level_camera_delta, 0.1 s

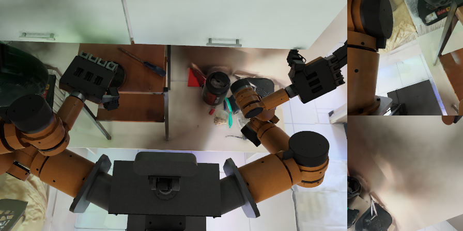R 523 765 562, 2 38 92, -100 -1 3, 150, tips -94 -46 167, -184 -207 115, -160 -231 111, -38 -91 43, -19 -109 35. L -235 803 396, -14 98 -14, -38 7 92, 86, tips -96 66 156, -131 156 145, -103 174 151, -37 91 42, -19 109 35. Camera 1515, 2 93 36, 100 -2 0

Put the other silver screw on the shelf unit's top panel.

Ri500500501m500500501r500500500l500500500 L495500493500500500499t500500500i500500499m499500499r500500500l500500500
